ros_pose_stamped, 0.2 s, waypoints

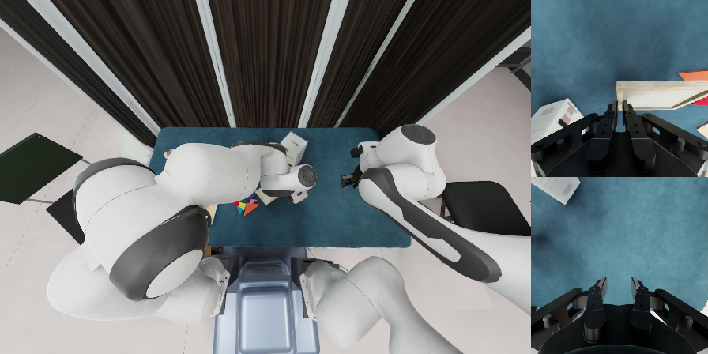R 358 -336 244, 0 0 -100, 6 -100 0, 36. L 407 -61 100, 27 19 -94, -55 83 0, 7. Camera 104 2 879, 40 1 -92, 3 -100 0
right_pose: {position: {x: 0.3579, y: -0.3361, z: 0.2443}, orientation: {x: 0.999, y: 0.032, z: 0.000, w: 0.000}}
right_gripper: {position: 0.0363}
left_pose: {position: {x: 0.4072, y: -0.0610, z: 0.0996}, orientation: {x: -0.284, y: 0.944, z: 0.051, w: 0.160}}
left_gripper: {position: 0.0074}

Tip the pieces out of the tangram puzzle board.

right_pose: {position: {x: 0.3576, y: -0.3359, z: 0.2442}, orientation: {x: 0.999, y: 0.032, z: 0.000, w: 0.000}}
right_gripper: {position: 0.0365}
left_pose: {position: {x: 0.4134, y: -0.0808, z: 0.0853}, orientation: {x: -0.281, y: 0.919, z: 0.081, w: 0.265}}
left_gripper: {position: 0.0002}
